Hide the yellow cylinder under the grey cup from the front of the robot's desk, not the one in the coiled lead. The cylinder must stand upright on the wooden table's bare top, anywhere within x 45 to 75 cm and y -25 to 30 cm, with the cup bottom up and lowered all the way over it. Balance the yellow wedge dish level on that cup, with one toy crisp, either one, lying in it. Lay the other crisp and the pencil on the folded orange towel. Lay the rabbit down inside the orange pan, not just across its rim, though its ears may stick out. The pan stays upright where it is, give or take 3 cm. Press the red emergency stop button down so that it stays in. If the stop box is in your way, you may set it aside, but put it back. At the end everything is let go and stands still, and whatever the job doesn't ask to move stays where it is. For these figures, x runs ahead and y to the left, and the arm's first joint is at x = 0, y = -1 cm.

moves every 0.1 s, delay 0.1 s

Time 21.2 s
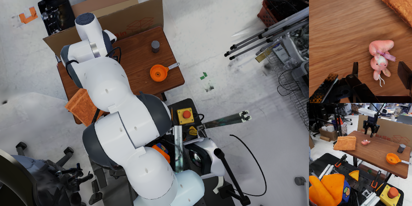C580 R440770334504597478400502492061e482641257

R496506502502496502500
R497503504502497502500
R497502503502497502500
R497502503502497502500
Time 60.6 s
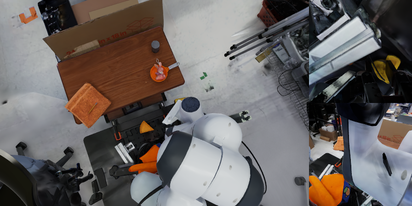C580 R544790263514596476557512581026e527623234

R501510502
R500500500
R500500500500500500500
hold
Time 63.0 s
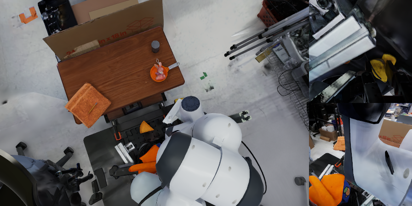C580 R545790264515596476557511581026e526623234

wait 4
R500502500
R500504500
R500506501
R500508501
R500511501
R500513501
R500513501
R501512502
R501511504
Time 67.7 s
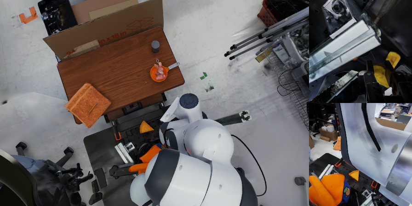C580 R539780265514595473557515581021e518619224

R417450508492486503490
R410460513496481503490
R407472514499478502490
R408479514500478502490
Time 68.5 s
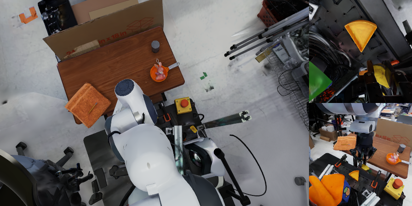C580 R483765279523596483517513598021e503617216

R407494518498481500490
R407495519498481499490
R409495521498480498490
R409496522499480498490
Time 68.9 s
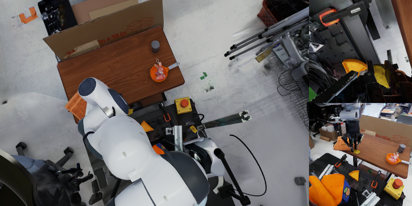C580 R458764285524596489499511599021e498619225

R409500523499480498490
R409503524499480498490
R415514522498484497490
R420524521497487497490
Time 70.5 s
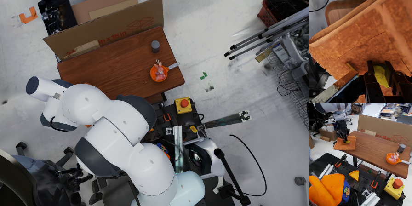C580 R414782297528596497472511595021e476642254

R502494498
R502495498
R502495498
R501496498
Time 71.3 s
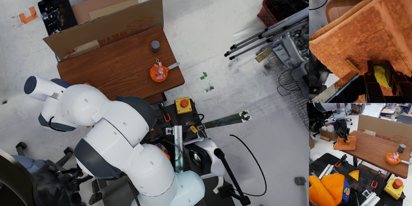C580 R414780298529596497472511595021e476642254

R501501497
R501500498
hold
hold
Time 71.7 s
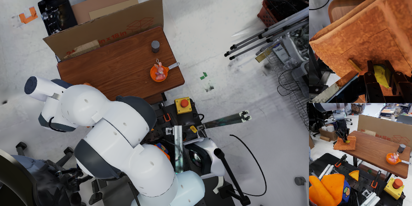C580 R414781297529596497472512595021e476641253

hold
hold
R499501501500500501484
R499501501500500501491
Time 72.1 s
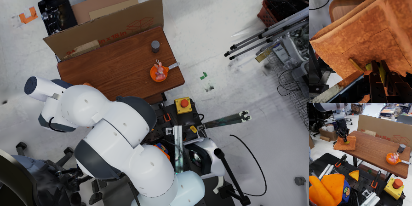C580 R414780297529596497472512595002e477641253

hold
hold
hold
hold
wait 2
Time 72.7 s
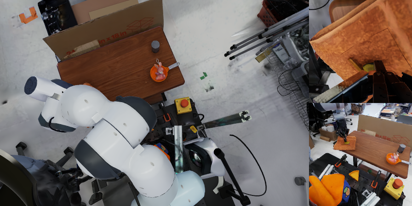C580 R414780297529596497471512595000e477641253

hold
hold
hold
hold
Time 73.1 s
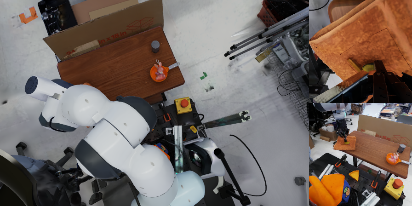C580 R414780297528596497471512595000e477641253

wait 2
R501486499500500500514
R503471499500500500508
R509459499500500500533
R518451498500500499525
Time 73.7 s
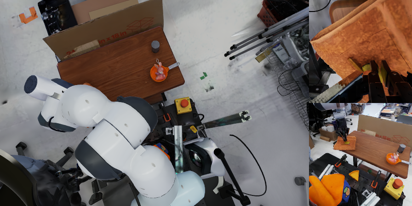C580 R413777297526596496471511595013e478639252

R519461497500500497523
R516475496500500497514
R511488495500500497506
R508496495
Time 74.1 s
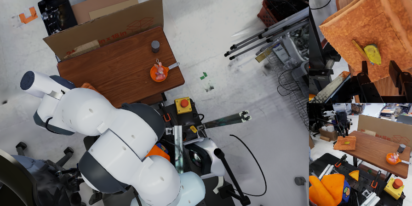C580 R416767298526597497471510595036e482634247

R506498496
R505497498
R504497499
R502496500
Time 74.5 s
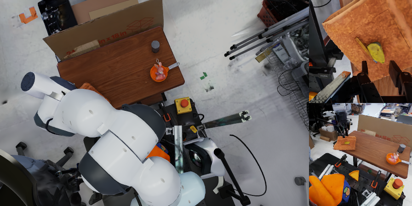C580 R418768297528596497471512595036e482633246

R501497500
R499498500
hold
hold
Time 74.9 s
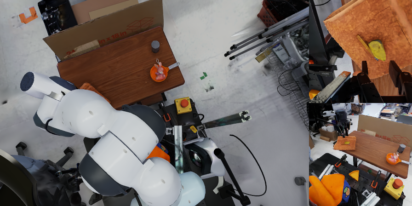C580 R418767296528596497471512595036e482633246

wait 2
R517497497499504500500
R535494494498508500500
R562488488497513500500
R584484484497516500500
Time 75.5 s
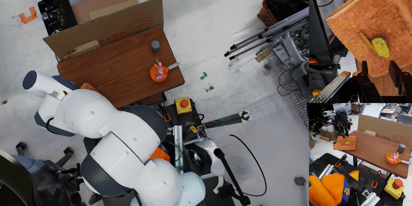C580 R424766295528596492478515597036e485630244

R597482481497518500500
R602483479497519500500
R602487478500520503500
R601491477503520505500
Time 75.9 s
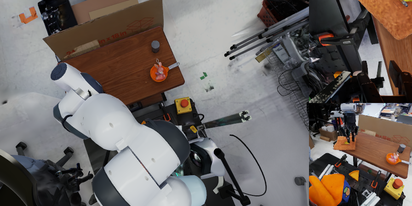C580 R452762290527594479499522598036e495623234

R600497478506520506506
R600500477507520507506
R598504477507520507505
R596507478508520507500
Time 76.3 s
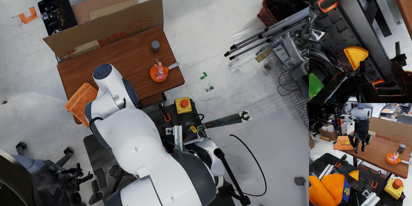C580 R486762283517596476522521595043e504617218

R594512479509520507500
R593516480510520507500
R591522481512519506500
R590527482514518504500
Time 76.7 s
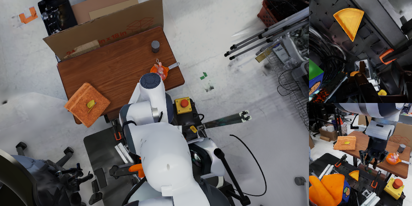C580 R510766278506598479540517590043e510616211

R589532483515517502500
R587535483515516501500
R573532487512513500500
R560530490509510500500
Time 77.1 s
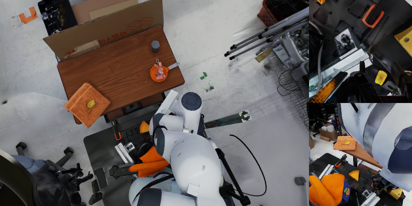C580 R536774273500600492557506582043e515616212

R537522496505505499500
R520515500503502499500
R509509503
R506505505
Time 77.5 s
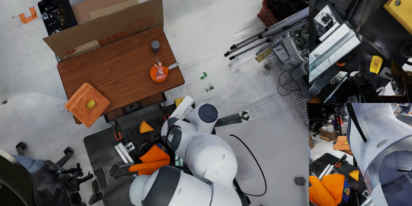C580 R544779270499600495561504579043e520617218

R506503506
R506503505
R505503504
R504503502
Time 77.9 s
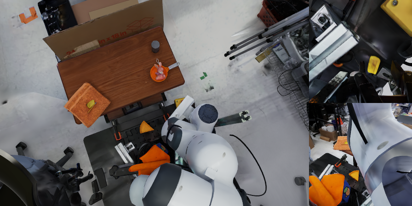C580 R545779272500600497561502579043e520617219

R502502501
hold
hold
hold
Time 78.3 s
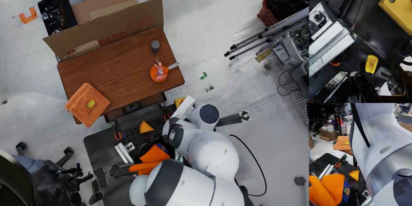C580 R546780272500600497561502579043e521618220

hold
hold
hold
hold
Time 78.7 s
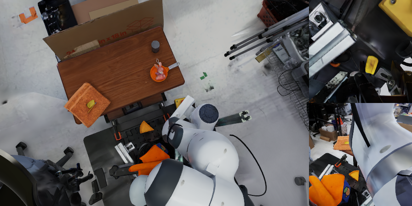C580 R545780272500600497561502580043e521618221

hold
R502508498500498500500
R504517497
R505524495500497500500
R505530493499497501500
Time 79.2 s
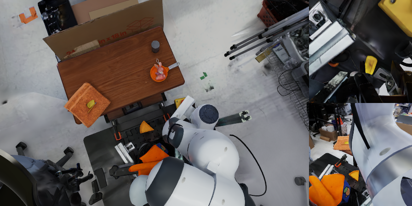C580 R546781272501600498559501581043e522619224

R505531492
R506530493
R505523496
R503515498
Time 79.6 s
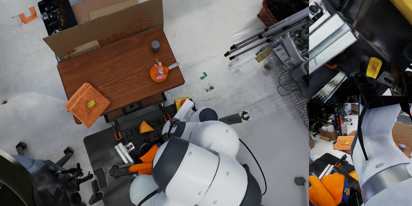C580 R547789269501600497557502582043e525622233

R501509500
R500504501
R500502501
R500502501
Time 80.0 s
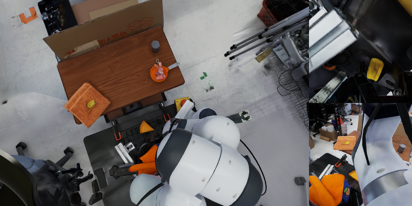C580 R547790269500600497557503582043e526624236

hold
hold
hold
hold
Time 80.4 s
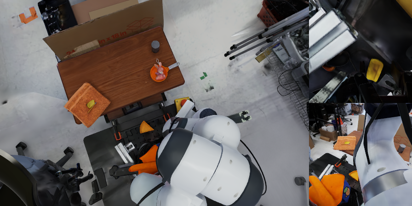C580 R547791269500600497558503582043e527624236

hold
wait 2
R500502500
R500505500
R500508500
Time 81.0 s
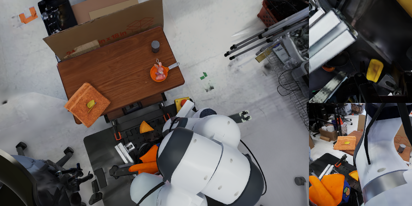C580 R547791270500600497558503582043e527624237

R500510500
R500509500
R500506500
R501503500
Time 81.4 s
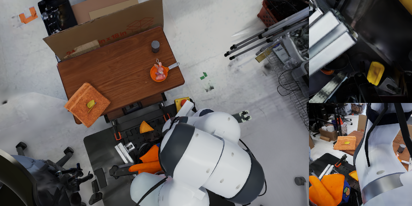C580 R547794269500600497558503582043e528626239

hold
hold
hold
hold
R500500500500500500460
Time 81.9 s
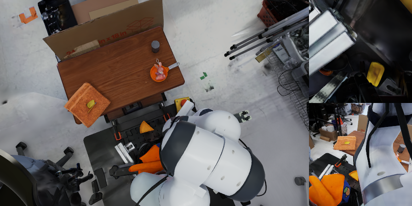C580 R548794270500600497558503582043e529626240

R499500500500500500460
R499500500500500500460
R499500500500500500470
R499500498500500500479
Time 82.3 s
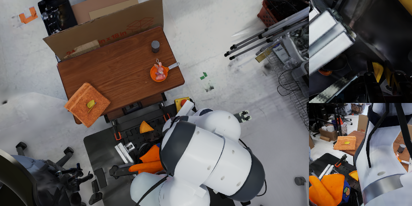C580 R548794270500600497558502582012e529626240

R499500498500500500488
R499500498500500500491
R499500498500500500491
R499500498500500500491
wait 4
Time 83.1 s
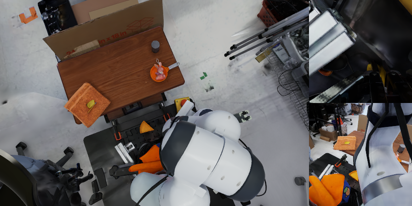C580 R547794270500600497558502582009e529626240

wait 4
R497489502
R494477505
R490466507
R488455511
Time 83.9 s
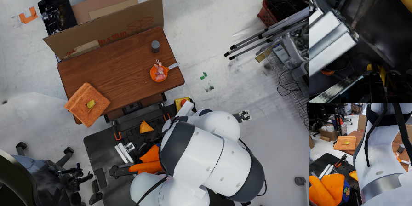C580 R547792270500600496557503582009e527624236

R482448511498494502491
R477446509497487503491
R464450503495473506491
R454456498493462507491
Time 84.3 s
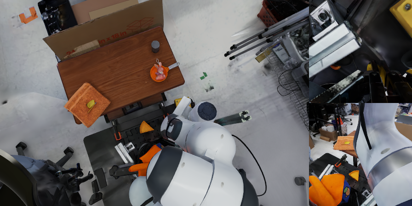C580 R541781272498600492547508588009e520619224

R457468496494450508491
R465477496496443509491
R472484497498439509491
R477488497498438510491
